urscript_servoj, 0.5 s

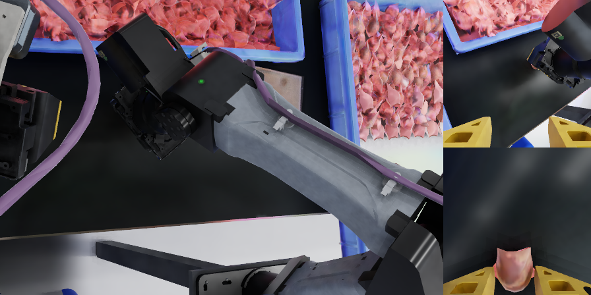R joints 39 107 64 -48 9 90, 259 -49 26, 9 -13 -99, -77 -63 1, 24. L joints 0 65 58 -60 36 6, 239 134 210, 32 -58 -75, -32 -81 49, 36. Camera 158 209 708, 7 -49 -87, -4 -87 49
servoj([0.6882, 1.8618, 1.1182, -0.8357, 0.1611, 1.5739]) # right
rq_move(189) # right
servoj([0.0014, 1.1330, 1.0151, -1.0509, 0.6246, 0.1032]) # left
rq_move(156) # left

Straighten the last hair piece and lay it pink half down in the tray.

servoj([0.4853, 1.3657, 0.8228, -0.5640, -0.2290, 1.5706]) # right
rq_move(201) # right
servoj([-0.0001, 0.9832, 0.5899, -0.2910, 0.9854, 0.2510]) # left
rq_move(153) # left
